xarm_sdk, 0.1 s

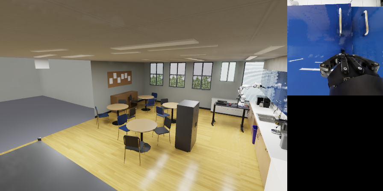R 554 -85 798, 90 -1 -43, 0 100 -3, 0. Camera -350 -6208 1535, -54 82 -21, 83 55 0
arm.set_servo_cartesian([554.3, -85.3, 797.7, -176.3, 64.8, -176.7])
arm.set_gripper_position(1)

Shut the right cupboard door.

arm.set_servo_cartesian([569.1, -85.1, 805.6, -179.6, 65.0, -179.2])
arm.set_gripper_position(4)
